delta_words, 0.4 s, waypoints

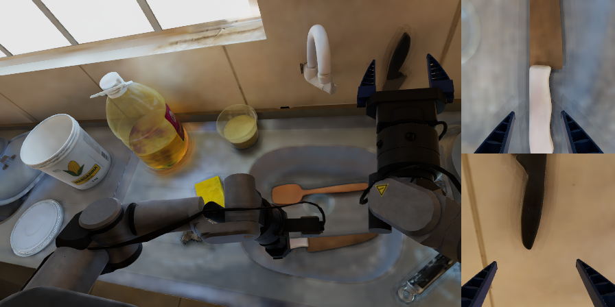R 191 447 442, 23 -8 97, -97 4 23, 85. L -95 791 235, 21 98 5, 0 6 -100, 47. Camera 829, -25 80 55, 95 30 0

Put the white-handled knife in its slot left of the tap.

R right 0 tipaway 0 close 1 L right 5 down 24 tipaway 0 close 8
